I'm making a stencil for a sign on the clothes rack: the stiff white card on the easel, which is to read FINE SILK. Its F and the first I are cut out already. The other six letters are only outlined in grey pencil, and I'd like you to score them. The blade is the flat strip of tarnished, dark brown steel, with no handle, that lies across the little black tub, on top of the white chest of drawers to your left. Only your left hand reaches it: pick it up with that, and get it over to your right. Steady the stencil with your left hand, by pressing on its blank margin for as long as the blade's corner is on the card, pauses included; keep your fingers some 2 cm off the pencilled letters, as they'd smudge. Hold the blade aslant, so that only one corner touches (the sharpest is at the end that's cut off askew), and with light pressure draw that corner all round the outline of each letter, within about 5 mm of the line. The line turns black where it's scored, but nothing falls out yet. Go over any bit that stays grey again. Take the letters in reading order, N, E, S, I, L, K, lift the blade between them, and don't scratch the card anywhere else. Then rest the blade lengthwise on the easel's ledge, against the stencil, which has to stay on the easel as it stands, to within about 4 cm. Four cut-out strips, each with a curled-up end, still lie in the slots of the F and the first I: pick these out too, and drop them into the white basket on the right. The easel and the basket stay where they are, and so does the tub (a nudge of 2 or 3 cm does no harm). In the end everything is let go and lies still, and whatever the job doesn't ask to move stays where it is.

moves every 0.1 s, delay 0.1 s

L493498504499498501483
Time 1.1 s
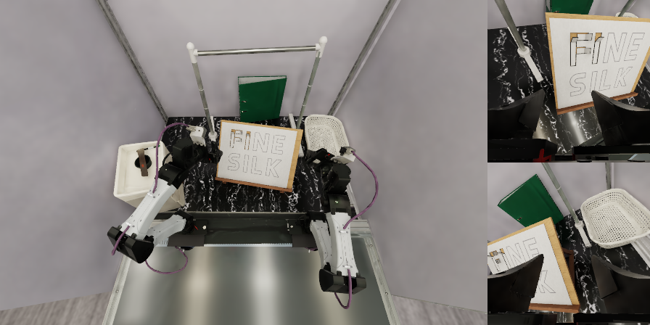C558 R581667369511514598589543484085 L460668377541539582591481463085

L486496508498496502483
L475493515496492504488
L466485520496490506500
L454476524496487507500
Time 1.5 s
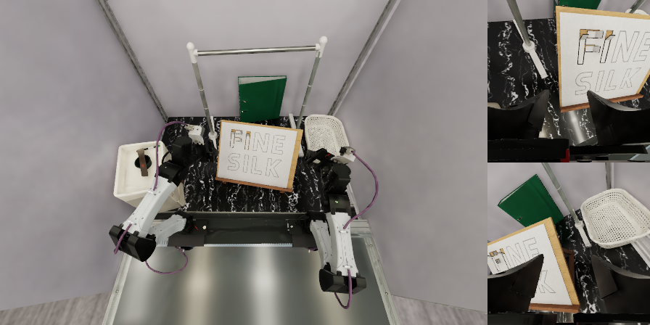C558 R581667369511514598589543484085 L455670380535544583594482470069

L444474524495485509500
L436476520492485510500
L434479516490485510500
L433483508489486509500
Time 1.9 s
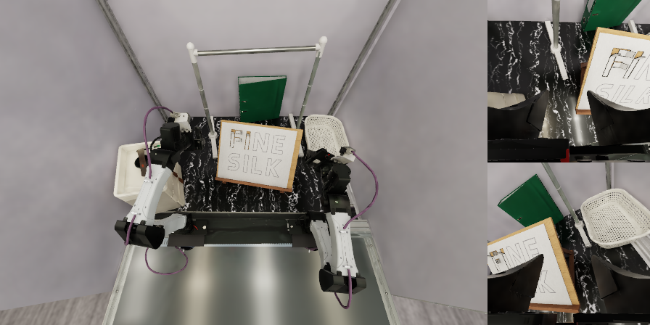C558 R581667369511514598589543484085 L437663389515551585599487490069

L433485503488486508500
L433490495486487507500
L432493492484487506500
L433498485483487504500
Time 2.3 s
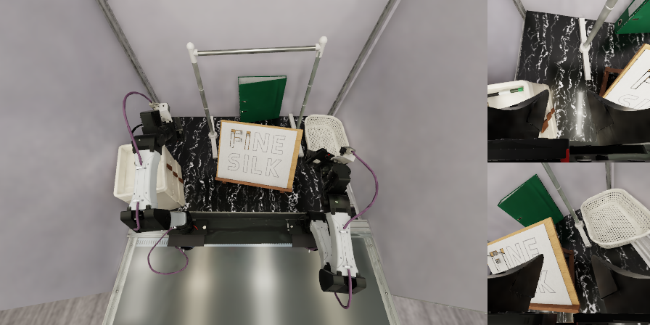C558 R581667369511514598589543484085 L414659392495560580599494511069

L434501480482487502500
L437502473482488501500
L439501469483488500500
L451503469485491498500
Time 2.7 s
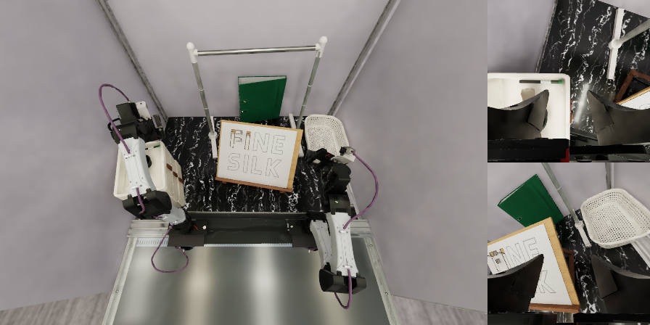C558 R581667369511514598589543484085 L390659388479572566595499531069

L462506471486493497500
L477506476489497496500
L484504481491499497500
L491501486494500498500
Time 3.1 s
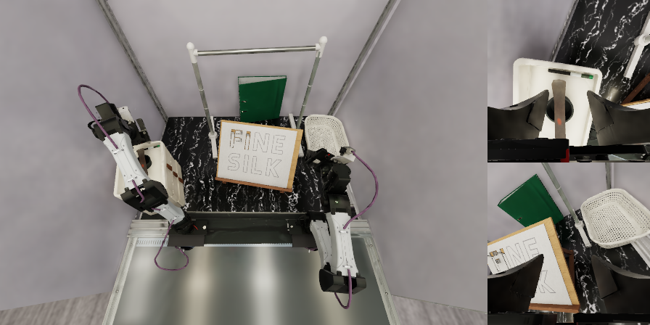C558 R581667369511514598589543484085 L376661381474581553591502542069

L494499490496501498500
L497497493
L499496496
L502495498
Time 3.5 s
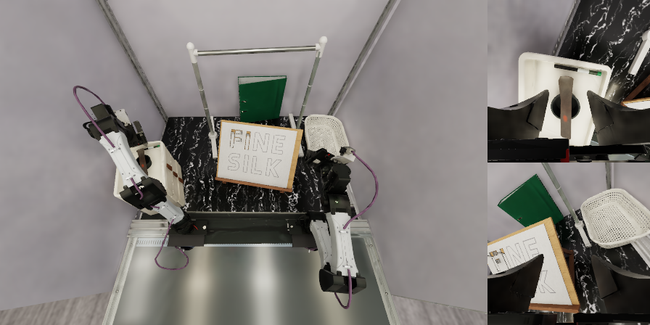C558 R581667369511514598589543484085 L373662378474584548590503543069

L503495499
L502494500
L501495500
L501497500
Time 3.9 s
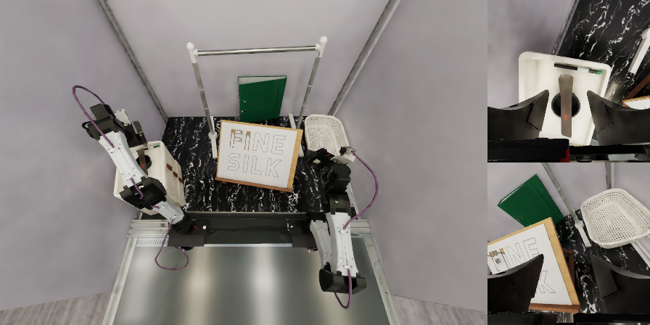C558 R581667369511514598589543484085 L373661378475584549591502542069

hold
hold
hold
hold
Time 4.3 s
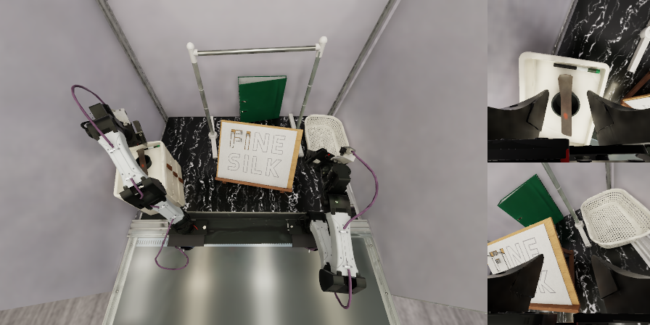C558 R581667369511514598589543484085 L374661378476584549591502541069

hold
L497506502499500499500
L495513504497500499500
L493519505496500498500
L493523506495500497500
L494524504495500497500
L494522505495500497500
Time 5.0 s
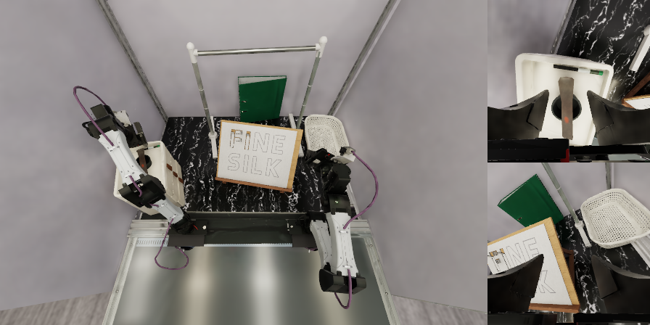C558 R581667369511514598589543484085 L372665378478586546591501541069

L496520504496500497500
L497519503496500498500
L498517502497500498500
L498515502497500498500
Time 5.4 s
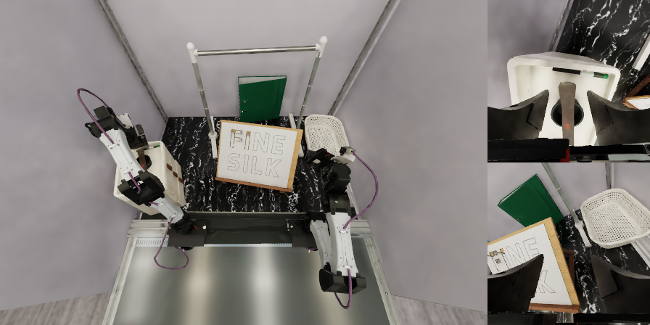C558 R581667369511514598589543484085 L372670379481589542591500541069

L498512503
L498511502
L498509502
L498508501499500499500
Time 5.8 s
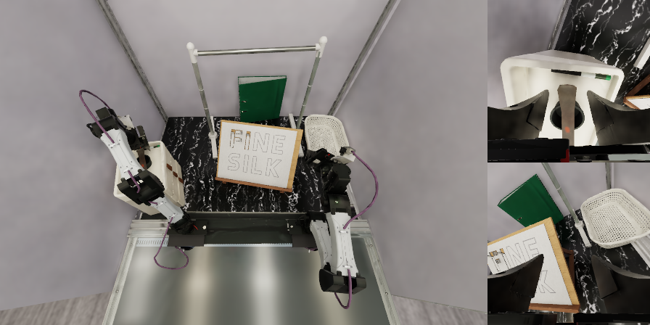C558 R581667369511514598589543484085 L372673379483590540591500541069

L498505502
L498505502
L499504502
L499503502
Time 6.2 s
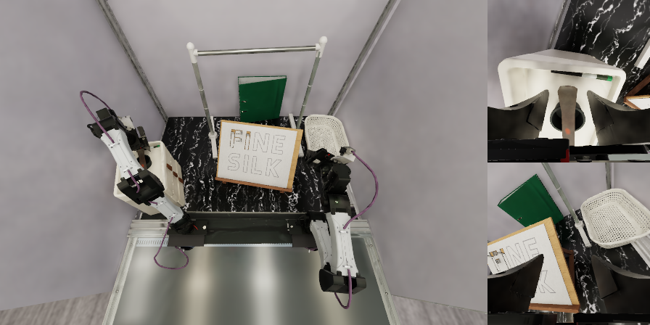C558 R581667369511514598589543484085 L371673379483591539591500541069

L499503502
L499503501
L500503501
L500502500
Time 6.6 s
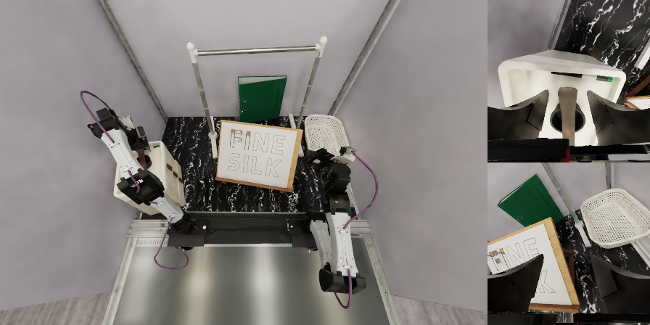C558 R581667369511514598589543484085 L371674379483590539591499541069

hold
hold
hold
L500500500500500500460
L500500500500500500460
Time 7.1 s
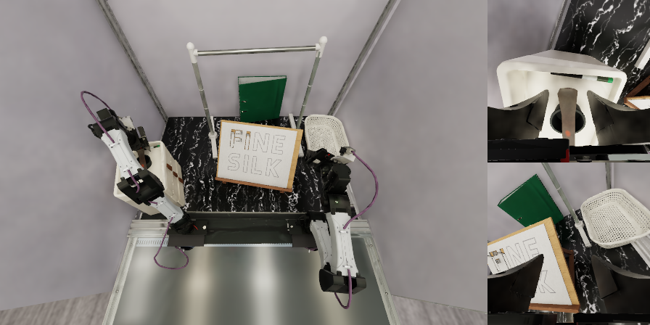C558 R581667369511514598589543484085 L371674379483590539591499541063

L500500500500500500460
L500500500500500500467
L500500500500500500468
L500500500500500500468
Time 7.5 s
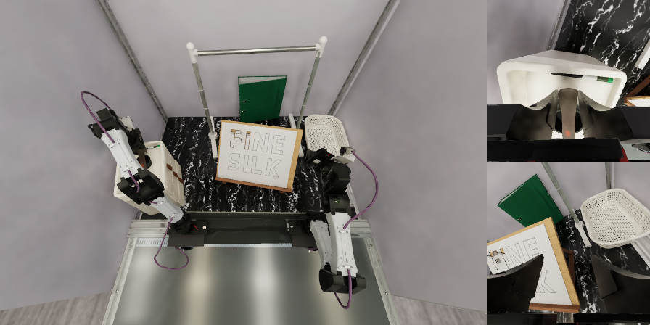C558 R581667369511514598589543484085 L371674379483590539591499541033

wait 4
L500497500
L500493500501500501490
L501485500
L501476500503500502490
L503465499504500503490
L506460496504500503490
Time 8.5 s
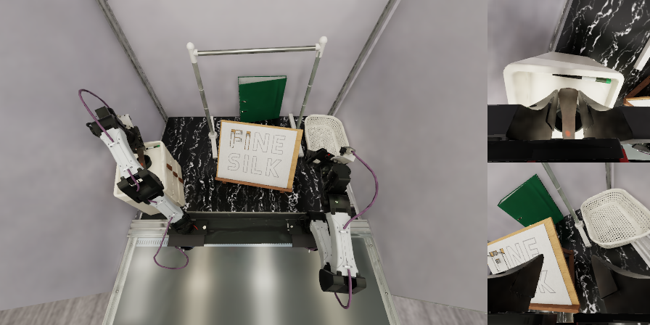C558 R581667369511514598589543484085 L370671380482589541591500541033

L510460495503500503490
L511463493502500502490
L511478492
L511490491
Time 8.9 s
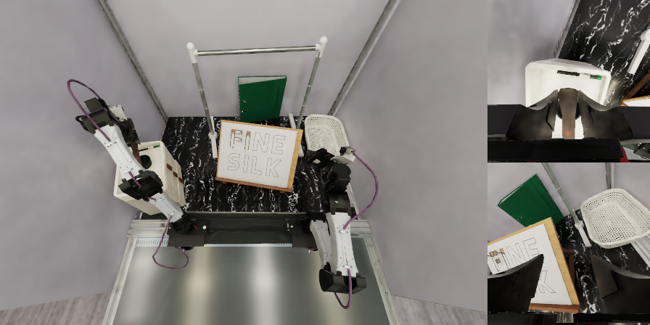C558 R581667369511514598589543484085 L370658381477585548591502541033

L511499491496500498490
L509500493497500498490
L507498496
L506498497
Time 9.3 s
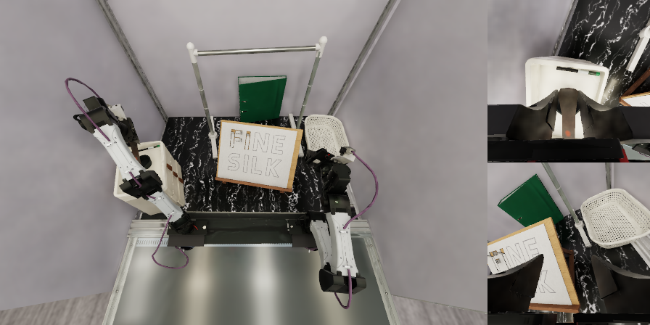C558 R581667369511514598589543484085 L371658380479586546591501540033

L505497498
L503497499
L501497499
L499498499
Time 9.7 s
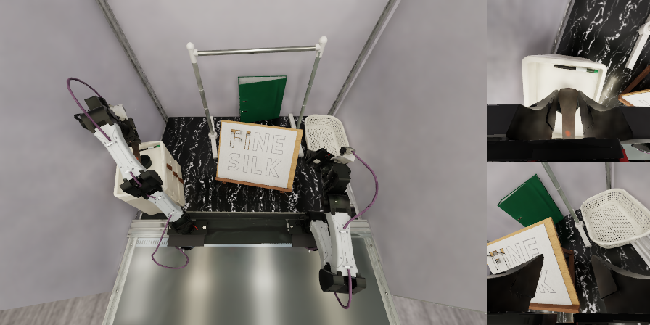C558 R581667369511514598589543484085 L373657379480587545592501540033

hold
hold
R500500500500500500466 L503498503500502502490
R500500500500500500466 L507496507501504503490
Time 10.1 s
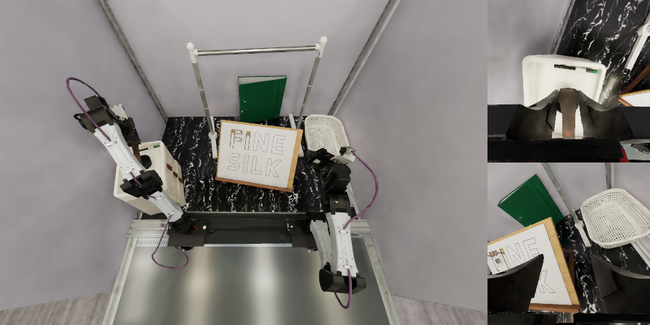C558 R581667369511514598589543484080 L373657379479587546592501540033

R500500500500500500476 L515493514502509505490
L519490519503513506490
L526485526505517509490
L529483531506521511490
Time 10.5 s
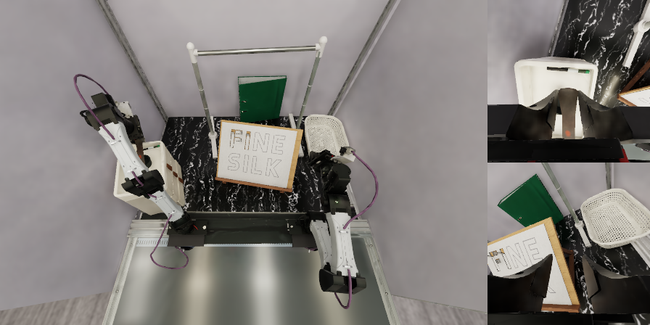C558 R581667369511514598589543484051 L378655383481585548594503533033

L534485533505523512490
L536486534506524513490
L537488532507524513490
L538488530508524513490
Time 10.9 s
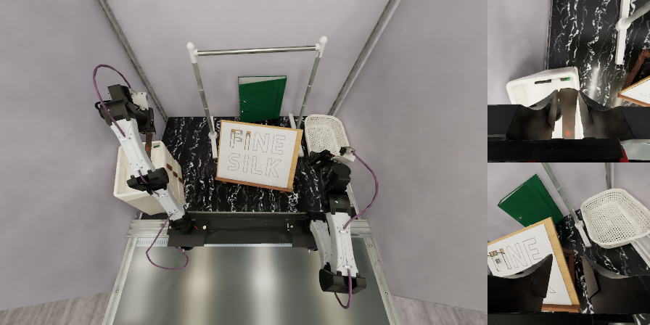C558 R581667369511514598589543484051 L391651392486581556599510510033

L539487529510524514490
L542481526513524514490
R497498502498498500500 L545478522515524514490
R494495504496496500500 L547475520517524513490
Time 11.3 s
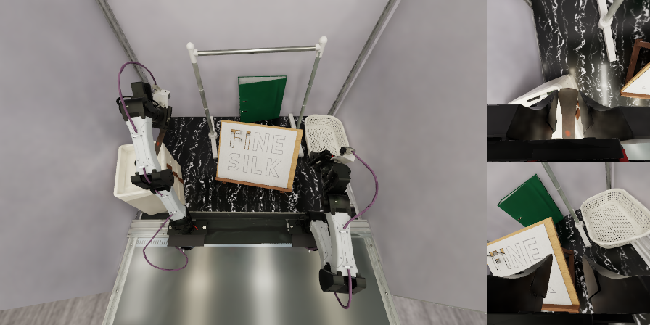C558 R581667369511514598589543484051 L406653400494579560597518486033

R489491508493493500500 L548478518518524513490
R484483511492489500500 L549480518518524512490
R476478515490484500500 L550482516519524512490
R469477516487480500500 L552481515520523511490
